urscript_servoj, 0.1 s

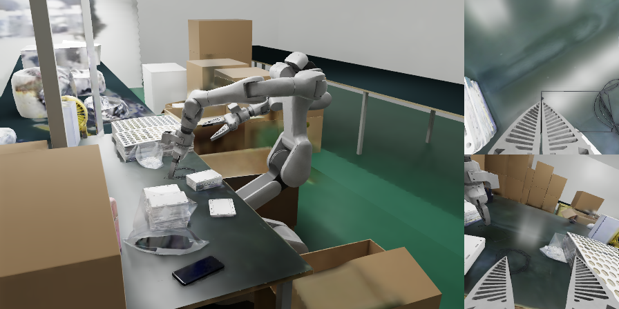R joints -156 7 6 -168 -20 -23 16, 361 -271 185, 93 -3 -36, 9 -94 32, 119. L joints -11 18 111 -70 -130 50 29, 622 -6 72, 29 -17 -94, -50 -87 0, 0. Camera 955 1751 825, -32 -88 -34, -94 34 0
servoj([-2.7215, 0.1186, 0.1027, -2.9293, -0.3575, -0.4081, 0.2753]) # right
rq_move(2) # right
servoj([-0.1958, 0.3142, 1.9291, -1.2212, -2.2761, 0.8676, 0.5124]) # left
rq_move(255) # left

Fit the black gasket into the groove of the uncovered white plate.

servoj([-0.1887, 0.3359, 1.8828, -1.2386, -2.2459, 0.9039, 0.5217]) # left
